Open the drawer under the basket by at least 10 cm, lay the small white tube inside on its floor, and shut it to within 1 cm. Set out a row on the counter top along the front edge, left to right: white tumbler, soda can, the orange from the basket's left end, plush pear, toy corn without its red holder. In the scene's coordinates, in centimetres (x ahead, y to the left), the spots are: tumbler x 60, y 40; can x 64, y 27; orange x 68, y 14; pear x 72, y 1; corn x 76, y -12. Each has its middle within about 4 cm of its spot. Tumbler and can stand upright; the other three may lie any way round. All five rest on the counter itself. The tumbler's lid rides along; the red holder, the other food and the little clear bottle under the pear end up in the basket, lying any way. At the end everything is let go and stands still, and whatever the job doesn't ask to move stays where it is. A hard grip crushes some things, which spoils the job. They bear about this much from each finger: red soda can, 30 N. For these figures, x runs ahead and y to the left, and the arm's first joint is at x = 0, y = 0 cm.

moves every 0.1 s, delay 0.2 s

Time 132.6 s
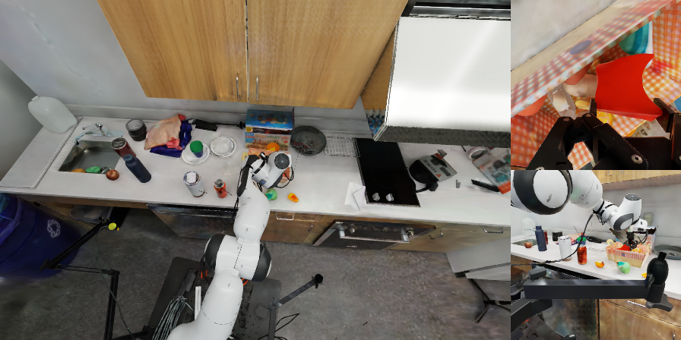C558 R519764427487583555426455550070e488687283

R510510506503502500490
R510510506503502500490
R510511506503502500490
R510510506503503500490
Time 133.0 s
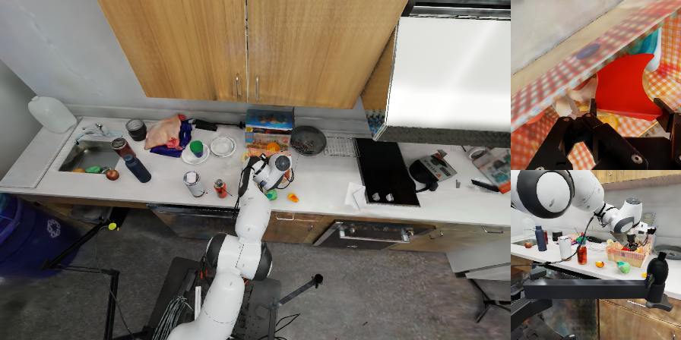C558 R520767427486582555426455550070e489689283

R509507506503503500490
R509505506503503500490
R508503506503502500519
R508503506503502500519
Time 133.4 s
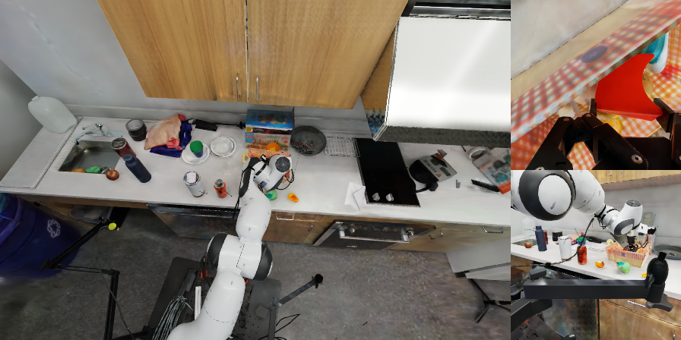C558 R520769427487582555426455550070e489690284

R508503505503502500519
R507503504502502500512
R505502503
R502501502
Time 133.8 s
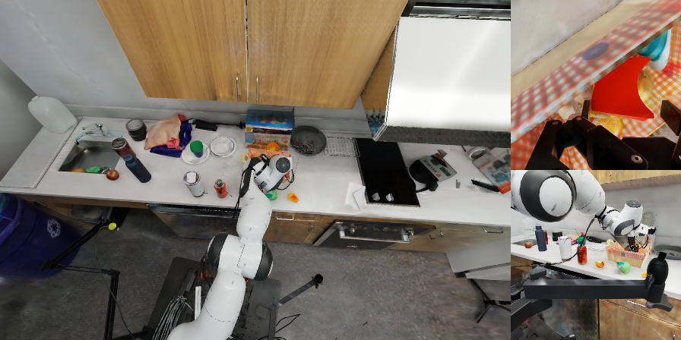C558 R521769428487582556427454550087e489691284

hold
hold
hold
hold
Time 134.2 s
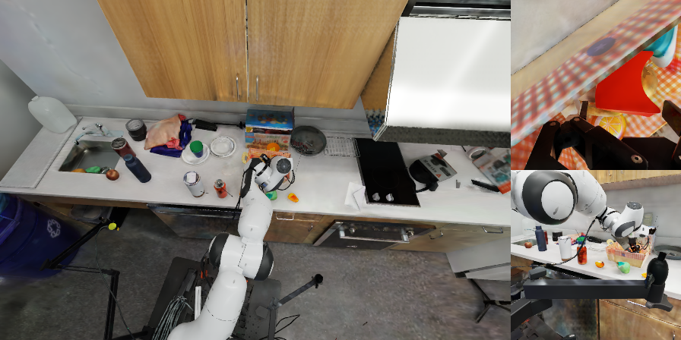C558 R522770428487581557427453550088e490692284

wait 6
R505485491
R509470484
R513456473498500498500
R514448463496499497500
R512446448488498493500
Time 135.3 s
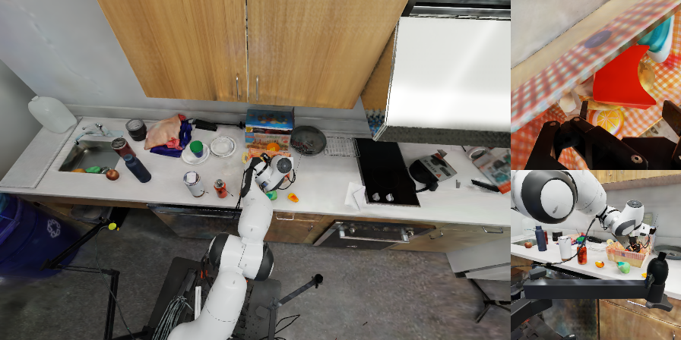C558 R524766429488580559427453550088e490690283

R510446436481497489500
R510447429477498486500
R509447427476499484500
R508448427476500484500
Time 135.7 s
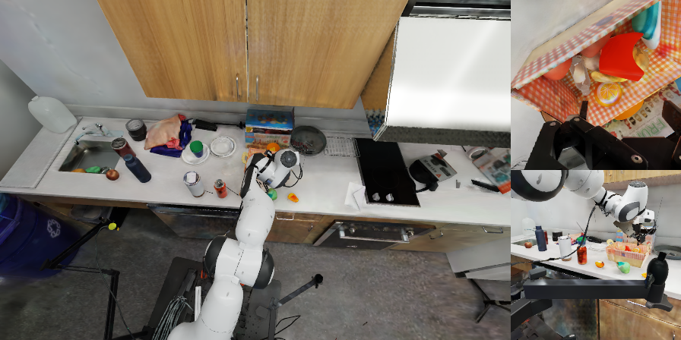C558 R530750419494585552422463551088e488679277

R508450427476500483500
R505466444482501489500
R502482461489502494500
R500497476493503498500
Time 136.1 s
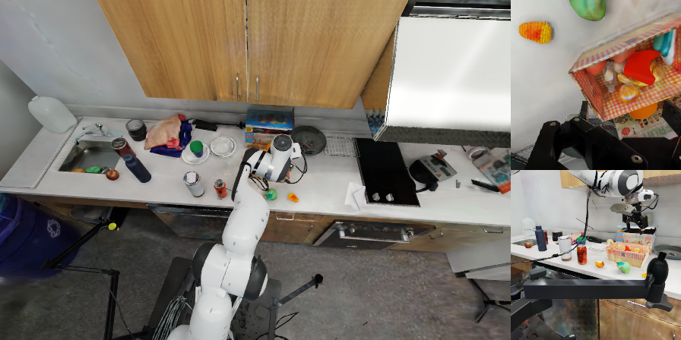C558 R533734403508594533416489553088e483668271

R500505483495503499500
R499505486496503500500
R498503488497502500500
R498500490
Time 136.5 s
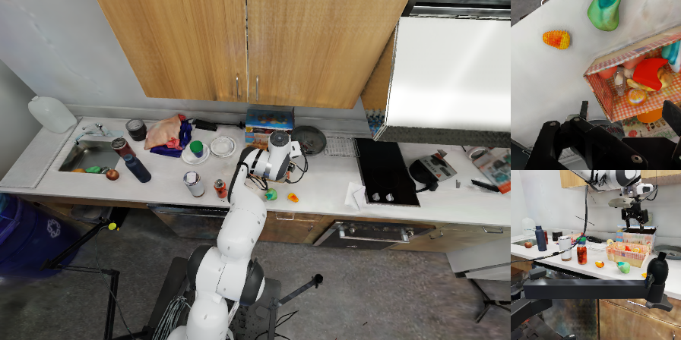C558 R534731398512595528416495554088e481665268

R498497492
R498496494
R499497497
hold
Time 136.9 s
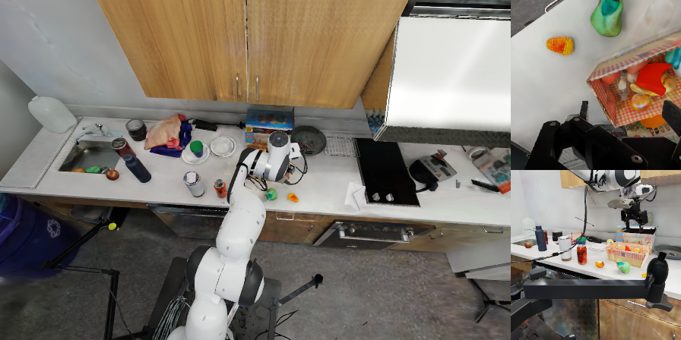C558 R533732395512596525417496556088e480664268

hold
R500502502
R500501502
R501501502
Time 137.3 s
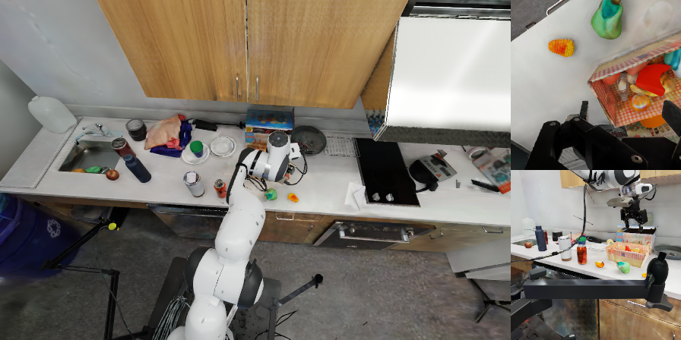C558 R533731394512596525417496556088e480663267

R501500503
R501500502
R501500502
R501500502
R501500502
R501500502
R501500502
R501500502
R501500502
R501500502
R501500502
R501500502
R501500502
R501500502
R501500502
R501500502
R501500502
R501500502
R501500502
hold
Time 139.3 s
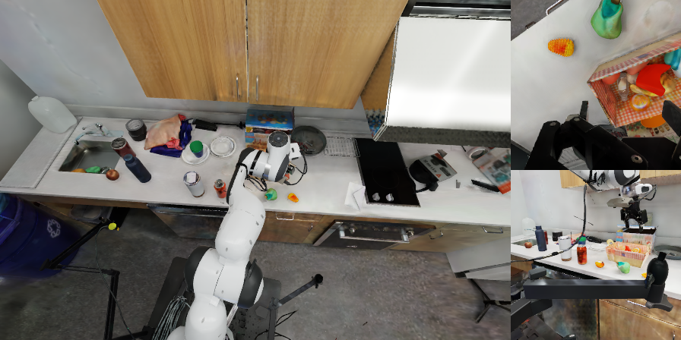C558 R533731395512596525417496556088e480664267

done
